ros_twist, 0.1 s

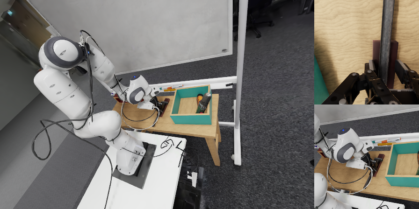R 320 -91 -7, -3 -7 -100, 13 99 -7, 39. Camera -149 -564 700, 51 51 -69, 30 -86 -41

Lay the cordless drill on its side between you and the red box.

twist: {linear: {x: 0.001, y: -0.005, z: 0.002}, angular: {x: 0.00, y: 0.00, z: 0.00}}
gripper: {position: 0.039}
